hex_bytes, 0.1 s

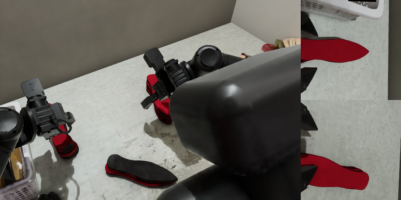R 15 667 613, -28 88 38, 81 0 58, 73. L -321 660 486, -24 88 40, 86 0 51, 65. Camera 766, 0 73 68, 100 0 0

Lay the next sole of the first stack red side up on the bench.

85F8498347D87F884E54E800800800800800800642
